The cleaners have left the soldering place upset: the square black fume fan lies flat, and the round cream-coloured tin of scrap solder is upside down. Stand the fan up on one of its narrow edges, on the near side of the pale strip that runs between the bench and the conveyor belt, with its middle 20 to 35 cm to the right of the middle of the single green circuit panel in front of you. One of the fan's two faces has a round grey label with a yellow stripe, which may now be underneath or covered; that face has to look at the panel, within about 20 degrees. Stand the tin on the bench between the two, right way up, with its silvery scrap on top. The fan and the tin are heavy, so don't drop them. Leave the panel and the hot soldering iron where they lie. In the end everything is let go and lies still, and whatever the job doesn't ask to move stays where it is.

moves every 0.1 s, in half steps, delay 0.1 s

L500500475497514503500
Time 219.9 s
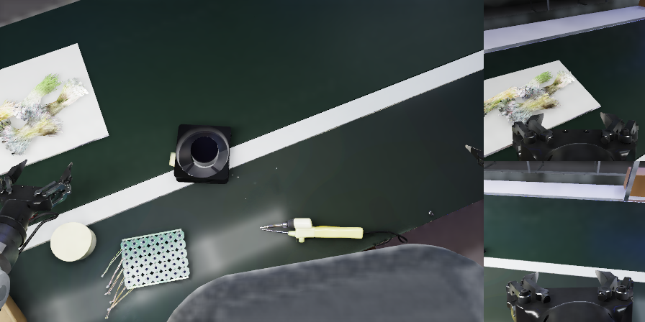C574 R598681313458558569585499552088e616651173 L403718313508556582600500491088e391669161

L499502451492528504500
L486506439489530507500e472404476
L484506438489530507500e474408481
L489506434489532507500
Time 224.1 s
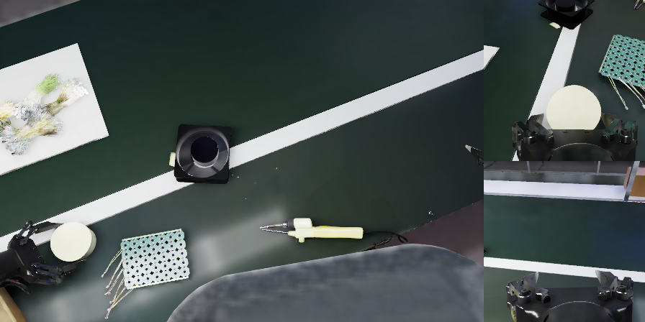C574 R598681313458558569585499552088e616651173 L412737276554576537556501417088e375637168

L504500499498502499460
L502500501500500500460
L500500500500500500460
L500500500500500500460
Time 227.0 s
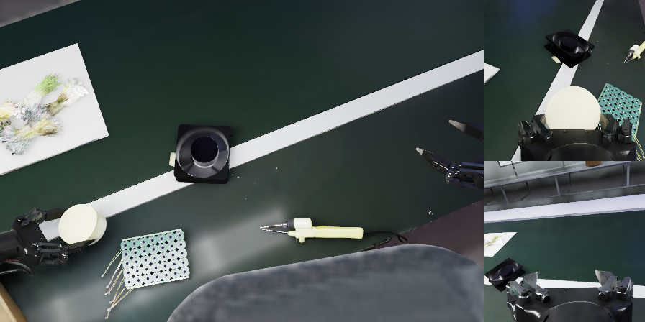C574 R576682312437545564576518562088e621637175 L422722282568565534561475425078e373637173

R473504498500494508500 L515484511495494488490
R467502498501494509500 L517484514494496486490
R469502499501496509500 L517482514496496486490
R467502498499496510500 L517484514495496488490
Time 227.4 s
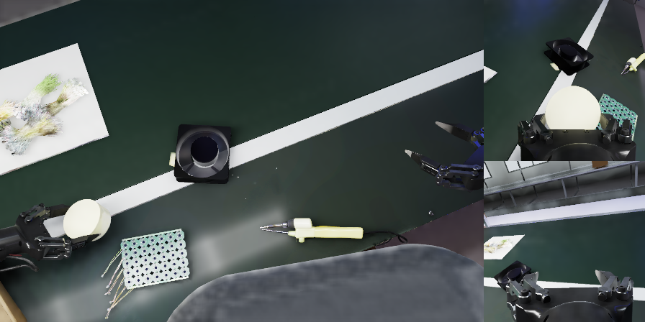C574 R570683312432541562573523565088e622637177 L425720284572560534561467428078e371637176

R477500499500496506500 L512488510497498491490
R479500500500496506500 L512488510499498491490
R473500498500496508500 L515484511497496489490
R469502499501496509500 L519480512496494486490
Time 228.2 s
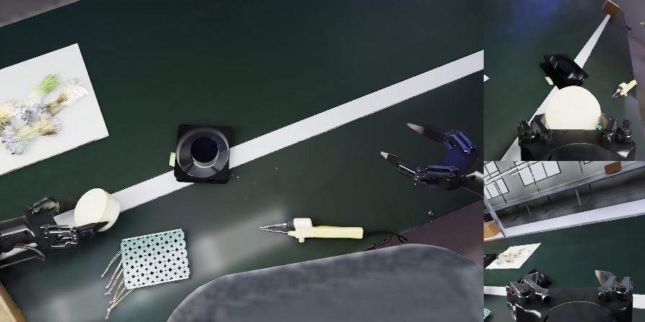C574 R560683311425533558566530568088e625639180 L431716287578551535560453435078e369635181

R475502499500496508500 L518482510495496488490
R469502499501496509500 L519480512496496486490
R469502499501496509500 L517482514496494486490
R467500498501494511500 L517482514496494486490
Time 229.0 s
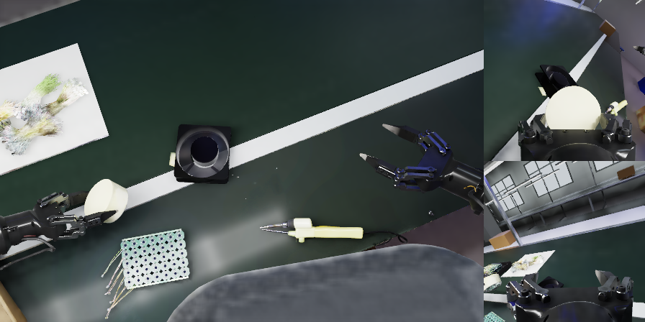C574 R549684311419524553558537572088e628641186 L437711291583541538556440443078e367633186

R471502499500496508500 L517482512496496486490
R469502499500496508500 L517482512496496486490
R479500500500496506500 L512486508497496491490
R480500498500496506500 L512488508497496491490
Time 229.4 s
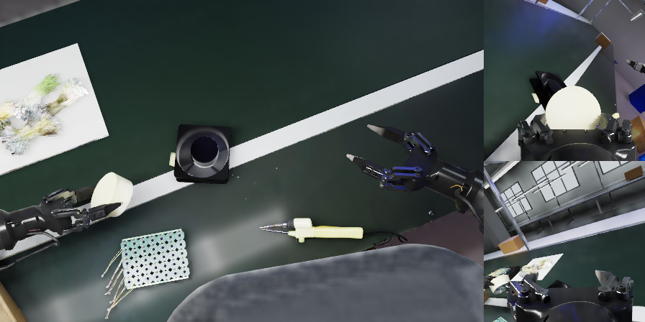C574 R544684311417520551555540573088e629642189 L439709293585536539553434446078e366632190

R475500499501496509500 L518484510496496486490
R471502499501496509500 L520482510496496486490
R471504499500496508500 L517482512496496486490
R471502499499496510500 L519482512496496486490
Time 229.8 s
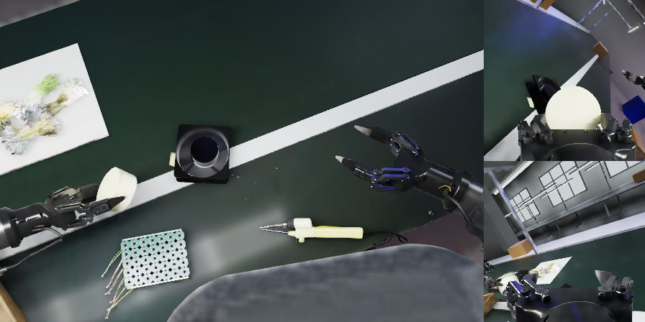C574 R539684310414514549550542575088e631643193 L442707295586531541549428451078e366631193

R483502501500498506500 L515486507497498491490
R483504501500498506500 L513488506497498491490
R477504501500496508500 L518482510496496486490
R471504499500494508500 L520480510496496486490
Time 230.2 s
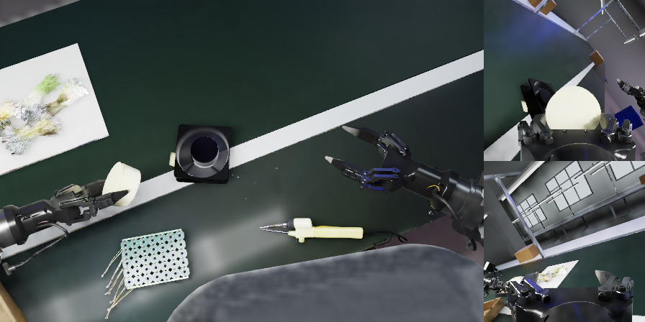C574 R534684310412509547546545577088e632644197 L444705297587526542545423455078e365629196

R473504500500496508500 L520482510496496486490
R473502500500496508500 L520480510496496486490
R483502501500498506500 L515486505497498491490
R483502501500498506500 L515484505497498489490
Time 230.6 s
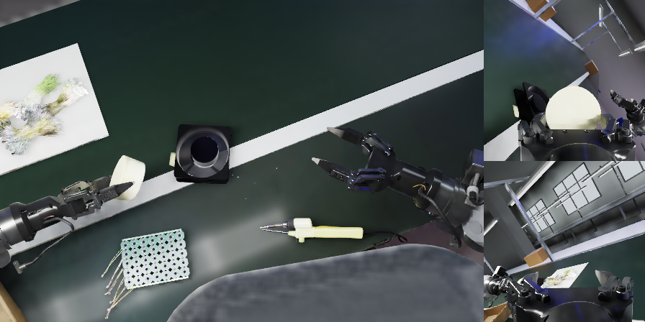C574 R528684310410504544540548578088e635645205 L448703299587520545540418460078e364627201

R477504501500496508500 L518482510496496486490
R471504499500494508500 L522480511496496486490
R471506499500496508500e506512535 L522480509496496486490
R473504500500496508500e504514533 L522480509496496486490
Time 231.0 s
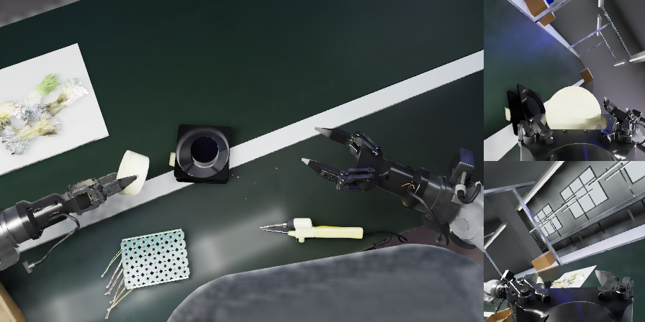C574 R522685309409498541535550579088e636645211 L450700302587514547534413464078e364626205

R483502501 L515484505497498489490
R483502501501498504500 L515484505497498489490
R477502501500496508500 L516482509498496487490
R471504499500496508500 L522478511496496486490
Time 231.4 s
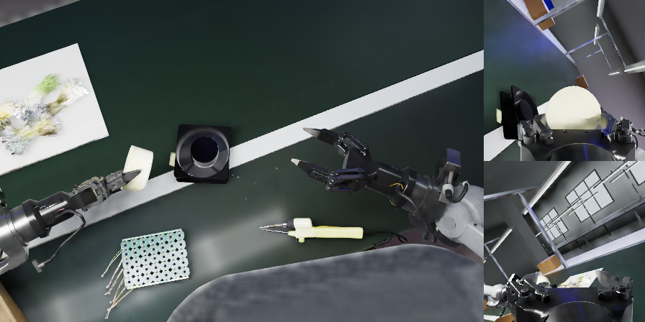C574 R518685309408494539531551580088e637647216 L453699303586510549529410467078e364626208

R471504499501496509500 L522478509496496486490
R471504499501496509500 L522478511497496484490
R483502501500496506500 L515482507499498489490
R483502501500496506500 L515482507499498491490
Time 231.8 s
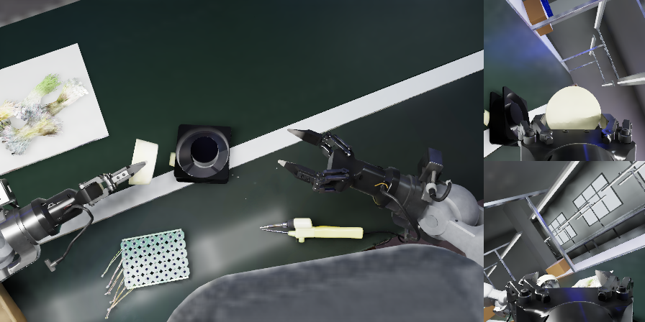C574 R513685309408489536525553581088e636652222 L456696305585505552523407472078e364625212

R477504501500496508500 L518478510496496486490
R471504499500496508500 L522476511497496484490
R471502499500496508500 L522476511497496484490
R473500500501496509500 L522476511496496486490
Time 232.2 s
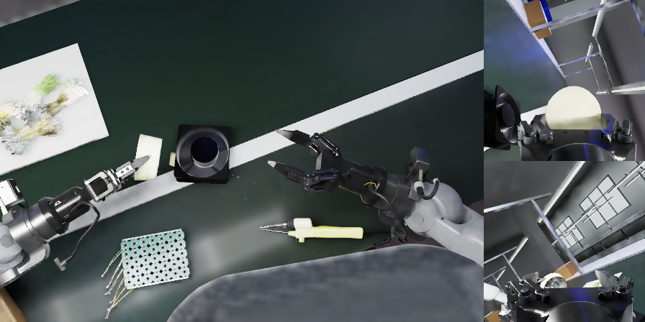C574 R508685309407484534520554582088e633661222 L458694307584500555516404476078e364625216

R483502501500498506500 L517480505499498489490
R482504503500498506500 L515482507499496489490
R475504500500496506500 L515480511498496487490
R470504501500496506500 L522476511497496484490
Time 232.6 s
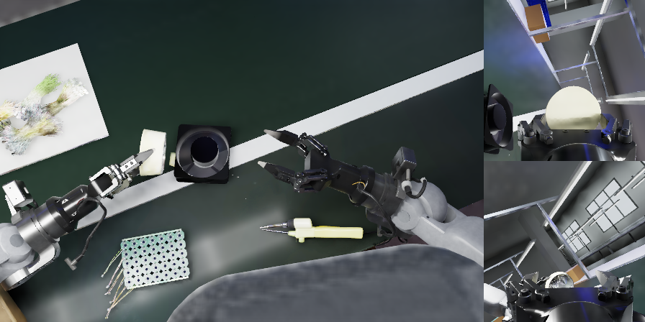C574 R503685309408479532515555582088e630669222 L461693309581496558510403480078e364626219

R472502502500496506500 L522474511497496484490
R472502502500496508500 L522476509496496486490
R483502501e480532498 L515480507499498489490
R482504503 L515480507499498489490
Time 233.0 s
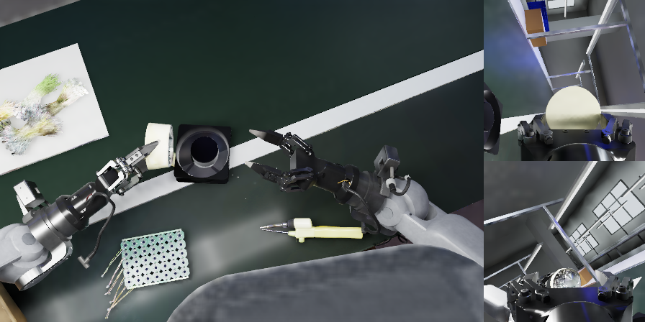C574 R497686309408474529510555583088e624678223 L464690311579491561501401484078e364627224

R477502505501500503500 L515478511498496487490
R473502506 L520476510498496487490
R477504507499498502500 L518476508498496487490
R479504506 L515478507499496489490
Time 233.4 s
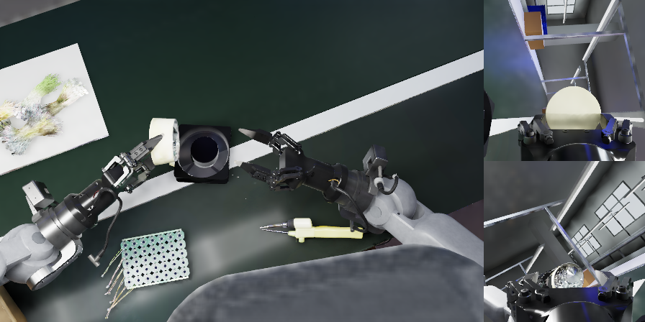C574 R493686309408472528509555583088e621683224 L466688313576488564495401487078e365628227

R482504505 L515480505499498489490
R485504502499500502500 L513480504499500491490
R486502504 L511482506500498492490
R486502504 L511482506500498492490
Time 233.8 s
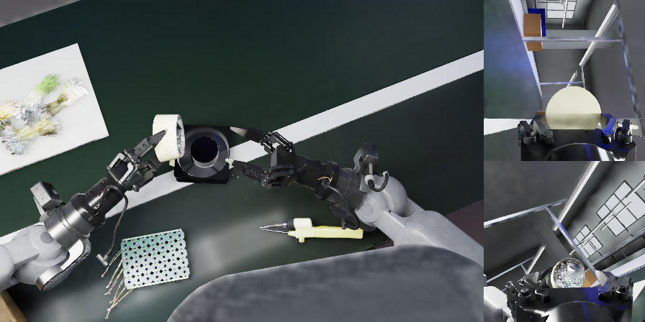C574 R489686310408471528508555583088e619686225 L468687314574486566490401489078e365629229

R488502505 L511482504500498492490
R489504503 L511480506500498492490
R488504505 L509482505500498492490
R489502503 L510482503500500494490
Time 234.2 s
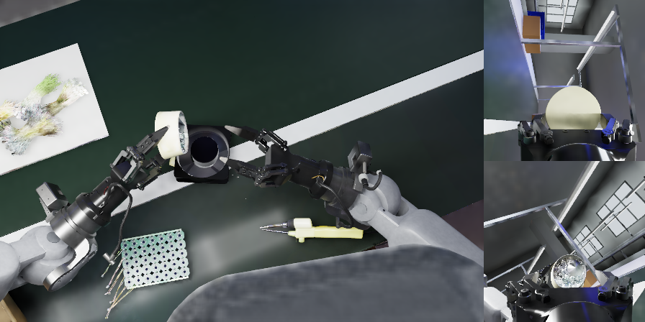C574 R487686311408471528508555583088e617688226 L470686316572484567487401491078e366630231

R491502503 L508484502500500494490
R491502503 L509482505502500494490
R491504503 L509482505502498494490
R491504501 L507482504502498494490
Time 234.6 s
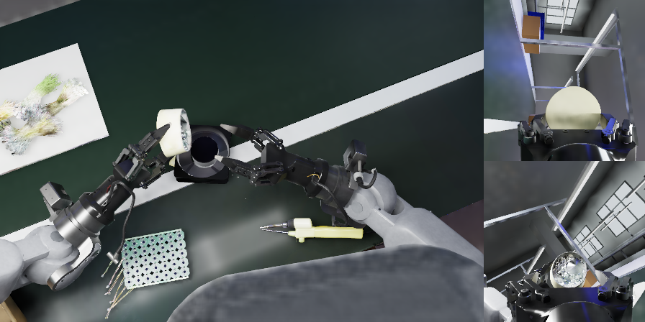C574 R485686312408471528508555583088e616690227 L471685317571483569484402492078e366630233

R491504503 L508484502500500492490
R491502503 L508484502500500492490
R491502503 L508484502502498494490
R491502501 L507484504502498494490
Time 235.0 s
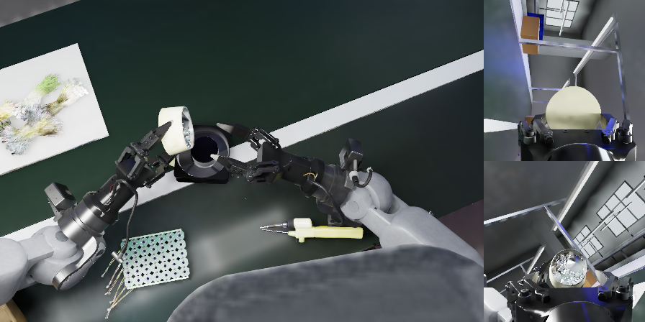C574 R483686312408471528508555583088e614691227 L472684317569481570481402493078e366631234

R491504503 L510482503500500494490
R493504502e489510496 L506484502
L504486501
L502486501
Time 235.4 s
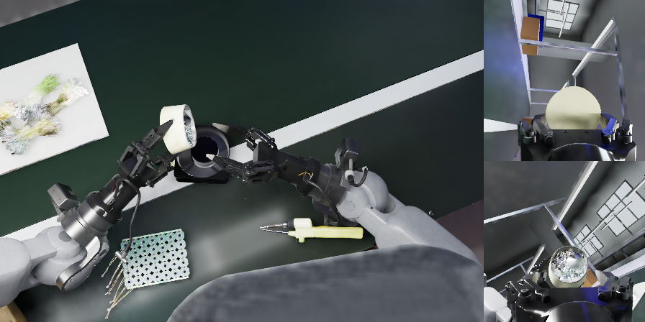C574 R482686312408471528508555583088e613692228 L473683317569481570479402494078e367631235

L502486501
L502486501
L501490503
L499494502
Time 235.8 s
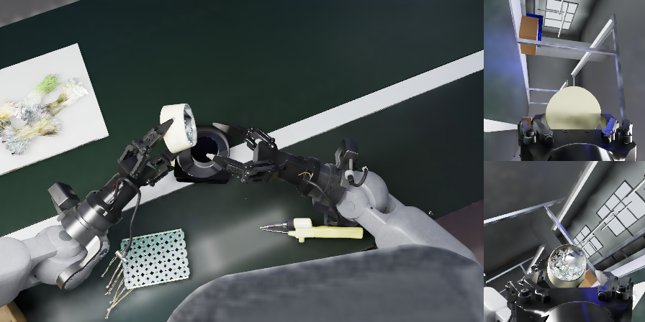C574 R482686312408471528508555583088e613692227 L473682317569480570479403493078e367631235

hold
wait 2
R491496503
R479494506
R475492507
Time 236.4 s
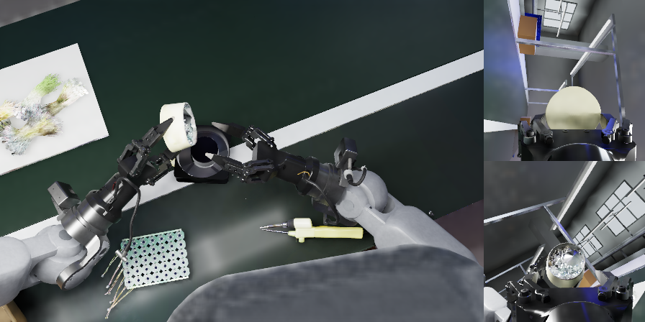C574 R481686313408472528508555583088e612693228 L473682317569480570478403493078e367631235

R475492505
R484494503
R487496502
R484496503
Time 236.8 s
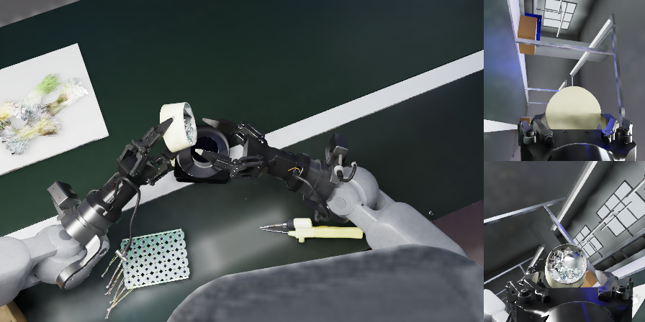C574 R477685314408471528508555583088e609696229 L473682317569480570478403493078e367631235

R482494503
R484496503
R485496502
R487496502
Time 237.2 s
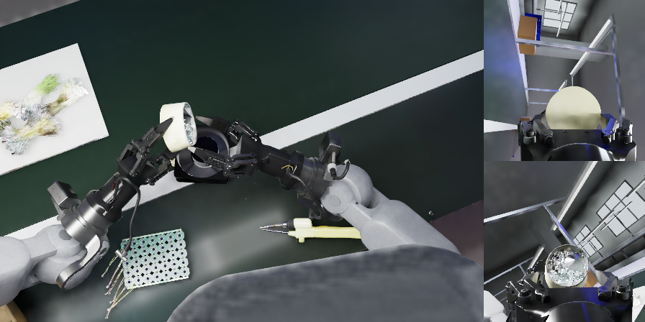C574 R474684315408471528508555583088e607697231 L473682318569480570478403493078e367631235

R491496503
R491498501
R491498501
R489498501
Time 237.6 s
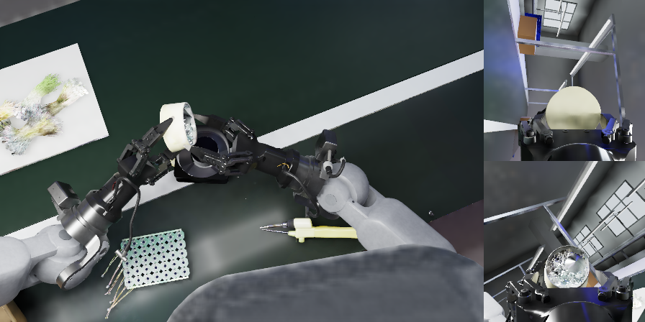C574 R472684315408471528508555583088e606698232 L473682318569480570478403493078e367631235

R489496503
R489498501
R491498501
R491498501
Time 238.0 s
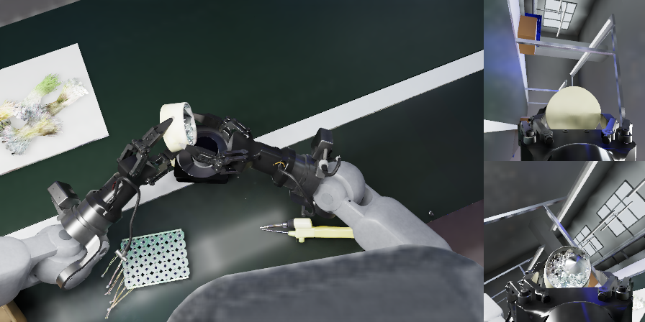C574 R471683316408471528508555583088e605699233 L473682318569480570478403493078e367631235

R489498503
R489498501
R491498501
R494498500
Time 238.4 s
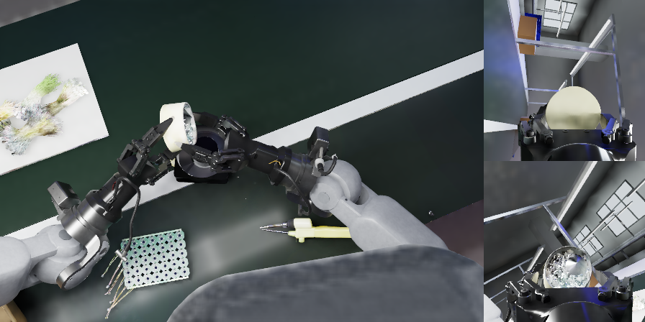C574 R469683316408471528508555583088e604700233 L473682318569480570478403493078e367631235

R496498501500500500460e490506497
R496500499500500500460e493506496
R498498499500500500460
R499498497500498500460
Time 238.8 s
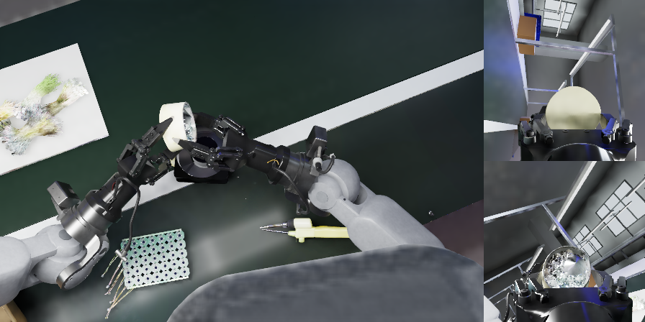C574 R468683317408472528509555583076e603701233 L473682318569479570478403493078e367631235

R499498497500498500460
R499498497499500502460
hold
hold
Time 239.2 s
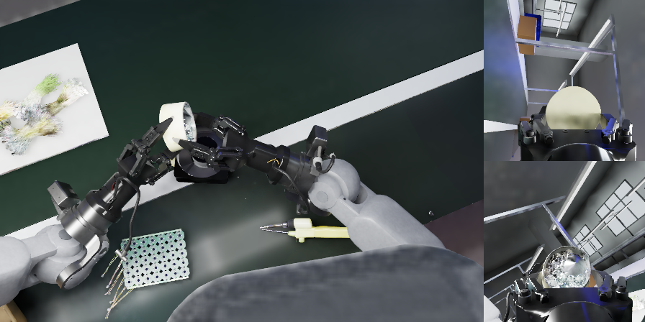C574 R469683317408472528508555583076e603701233 L473682318569479570478403493078e367631235

hold
hold
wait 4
L501500498500500500514
L501500498500500500510
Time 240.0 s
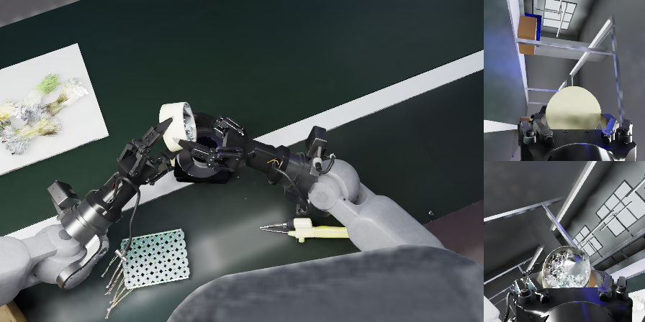C574 R468683317408471528508556583076e603701233 L473682318569479570478403493078e367631235

L501500498500500500509
R503494503 L500504500
R503494503 L500504500
R503494503 L500504500
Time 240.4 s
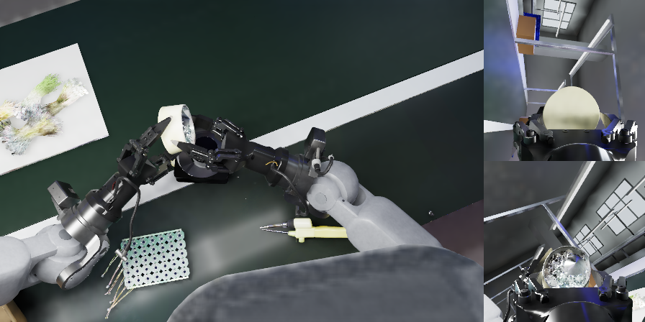C574 R468683316408471528508556582076e602701233 L473681318569479569478403492086e366631234

R501496503
R506500500 L492506491
R511502497 L482508484
R514506496501498498490 L476510478
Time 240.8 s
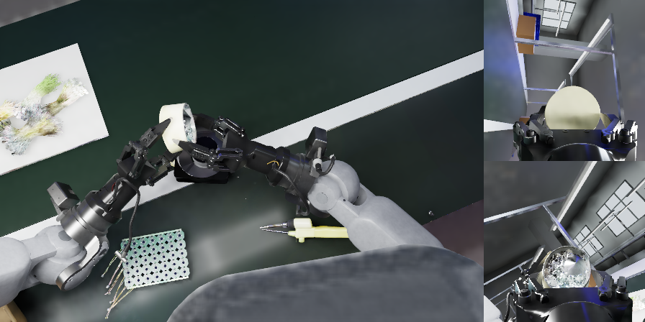C574 R469683316409471528508556583076e603700232 L472682316569479569478403492086e366631233

R514504496 L477510480
R513506498 L477508480
R510506495 L480508483
R509510492502498494490 L478510485503502503500
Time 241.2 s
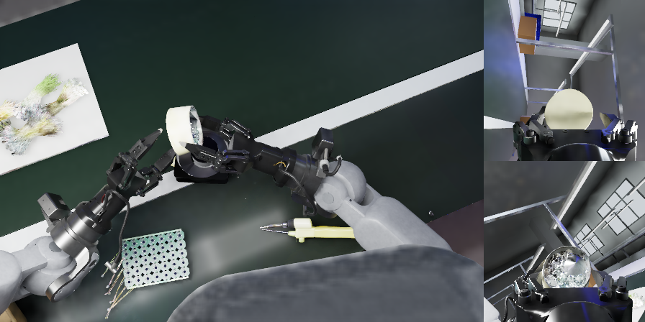C574 R471684315408472527508555583076e605699232 L468683312569479569478403492086e365631228

R509514490506496489490 L478514485505504506500
R510516488506494487490 L475518486504504508500
R507512492505494491490 L480512490505504506500
R504514489507492490490 L485514500507508511491
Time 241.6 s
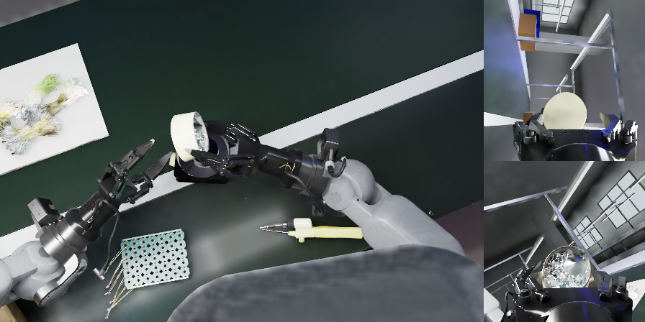C574 R473687313405477523508552585076e609695233 L464685309572479566482402490086e365630226

R504524487509490484490 L492520506512512516491
R504528489508492482490 L491522510512514516494e505490531
R504528489508492482490 L493522510512514516492e508490536
R503526482509490480490 L493524510515516519493
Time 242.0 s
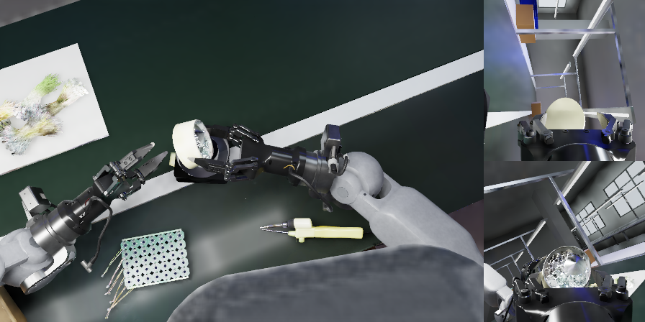C574 R474691311402486517509546588076e612692236 L463689309579482559490402484078e365629228

R503522484508490482490 L493522508514514517495
R503520484509490484490e509488511 L492522512514514517492
R503524482510490482490e509488511 L494522511514516517493
R504522487508492482490 L494520513514516517495
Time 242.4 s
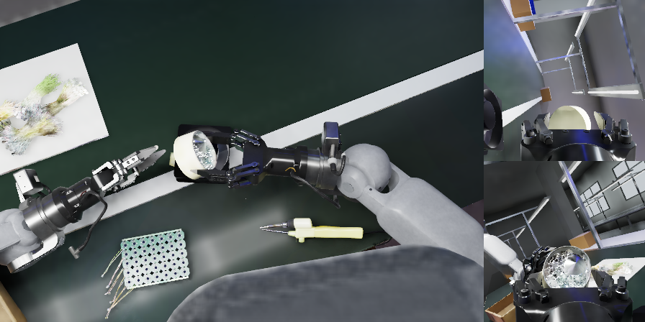C574 R475697307400500508508538592076e616688239 L462694311588488546500404474067e367628235

R504520489510490482490 L494520513514516517491
R503524484510490482490 L494522513515516519492
R504524487508490482490 L494520513514514517495
R505524485508490482490 L494518513514514517492
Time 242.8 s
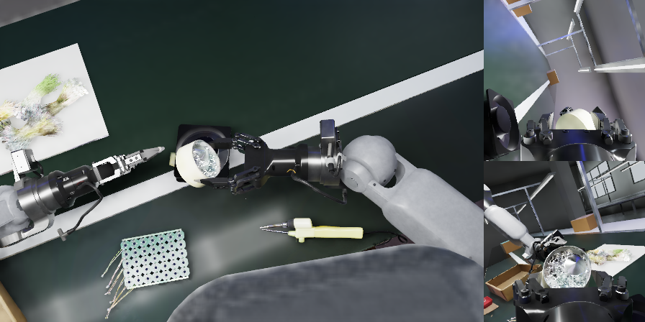C574 R476701305401511503506532595076e618686242 L461698312593494536507406465059e368627240

R505522485510490482490 L494520513514516517493e508502521
R503524484507490483490 L494518513514516517495e507504519
R503522484507490483490 L494520513514516517493
R505526485510490480490 L494520511514516517493
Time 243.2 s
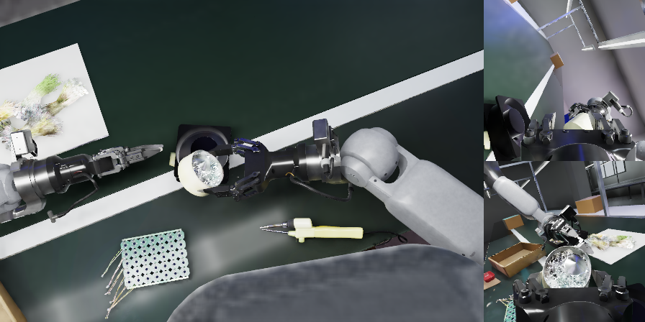C574 R477705302403523497503526597076e619683246 L461702314597502525514412455051e370627245

R504522487510492482490 L494516513512516514495
R504522487509492484490 L494516513512516514492
R505526485508490482490 L494520513514518517494
R505524485508490482490 L494518513514516515500
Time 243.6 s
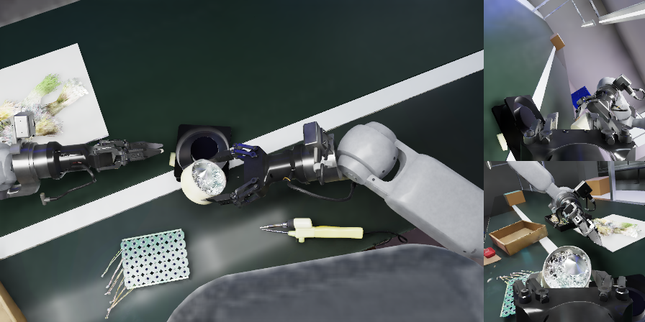C574 R478710299407536492499519598076e620680249 L460706315598511513517417446042e373626251

R504520487510490482490 L494516513514516515493e510502520
R507524485510490482490 L494518511514518517493e512502521
R506522487507492483490 L496516513512516514495
R504524487508492482490 L496516511512518514493
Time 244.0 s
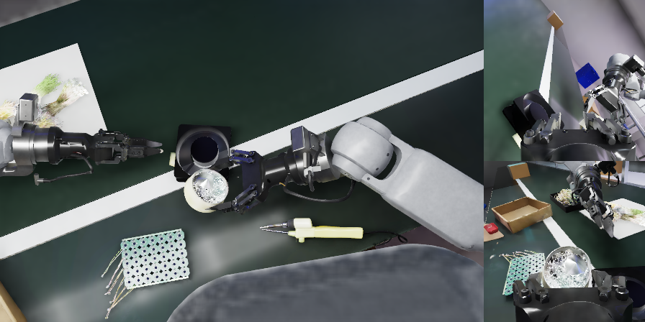C574 R480716295414549488494513599076e619678255 L459711317597523501518426435034e376625257

R505524485510490480490e500482534 L494518511512520514494
R502520486509490484490e500480534 L494516513512518514500
R506524489510490482490 L494518513512518514493
R506528487510490480490 L494518511512518516494
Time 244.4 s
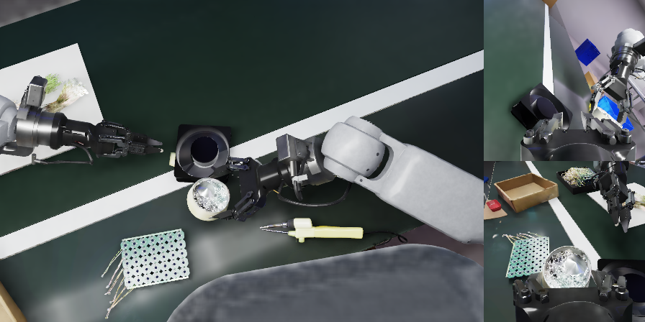C574 R481720293421560486488508599076e619676259 L458714318595531492516432428028e380625262

R502522486509492484490 L495518509512518516495e517496520
R505522485507492483490 L493516510512518514493e515498519
R507524485508490482490e489482541 L496516513512518514494
R504522489510490482490e493464550 L496516511512518514500
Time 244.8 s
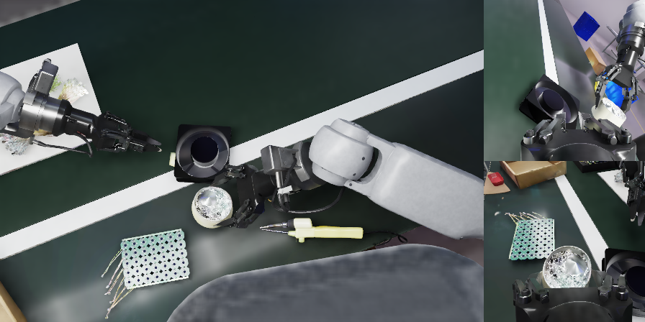C574 R482725289432571485481503598076e617673266 L457719319588544481512441420018e384623268

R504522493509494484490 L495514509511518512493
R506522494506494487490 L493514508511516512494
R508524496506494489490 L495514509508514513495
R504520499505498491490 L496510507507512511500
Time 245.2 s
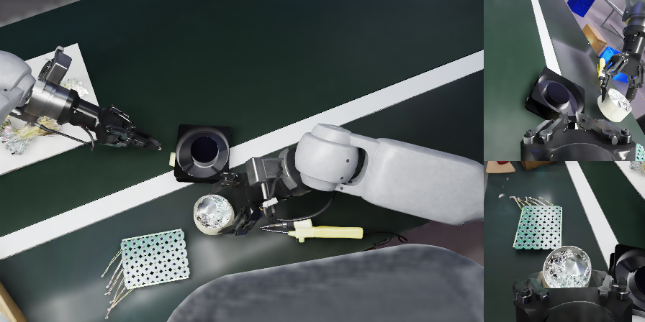C574 R483728287438577485477500597076e616666275 L456721321582552475507448415012e388622272

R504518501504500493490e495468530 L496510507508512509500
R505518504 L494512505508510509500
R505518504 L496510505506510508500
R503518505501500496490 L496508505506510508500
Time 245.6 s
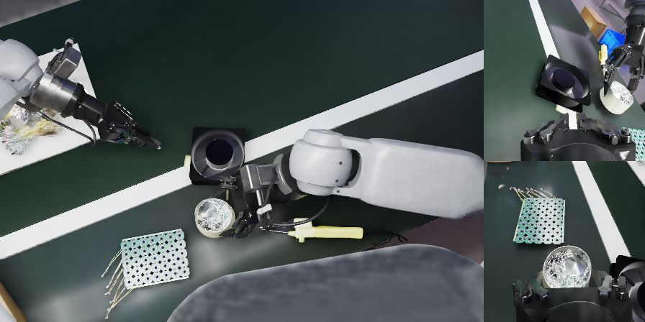C574 R483731286441579486475499597076e615661279 L455723322576558471503452412011e391621275

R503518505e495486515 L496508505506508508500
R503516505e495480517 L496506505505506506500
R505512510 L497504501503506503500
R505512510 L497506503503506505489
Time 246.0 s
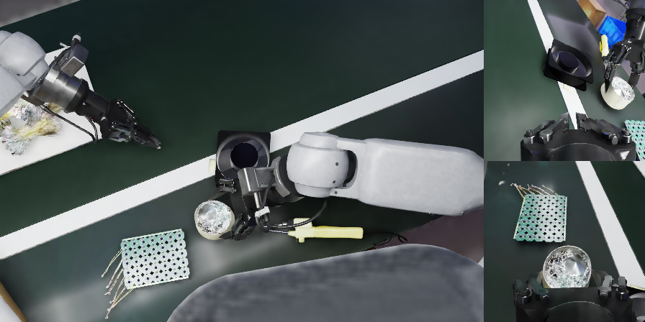C574 R483734285442580485475500597076e614659282 L455725322572562469500456410011e393619276

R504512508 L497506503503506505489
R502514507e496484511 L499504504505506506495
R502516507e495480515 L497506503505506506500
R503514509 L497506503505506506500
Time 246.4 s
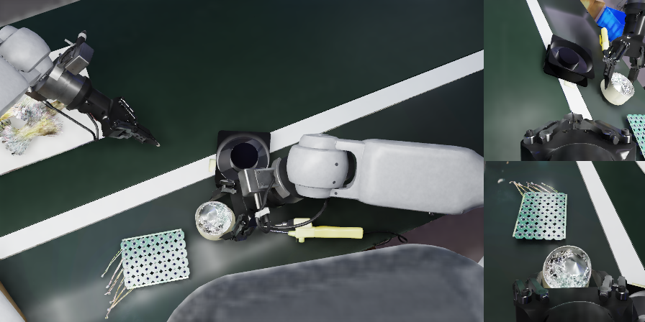C574 R483735285442580485475500597076e614658282 L455726323569565468498458409000e395619278

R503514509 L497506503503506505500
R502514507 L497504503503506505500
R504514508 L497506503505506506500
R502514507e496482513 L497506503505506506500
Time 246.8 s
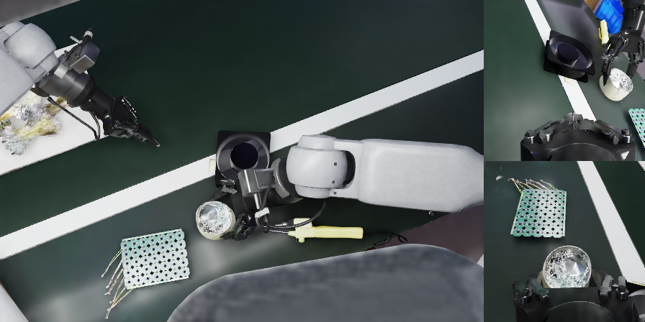C574 R483737286442580485475500597076e614657283 L454727323565568467495460409000e396618279

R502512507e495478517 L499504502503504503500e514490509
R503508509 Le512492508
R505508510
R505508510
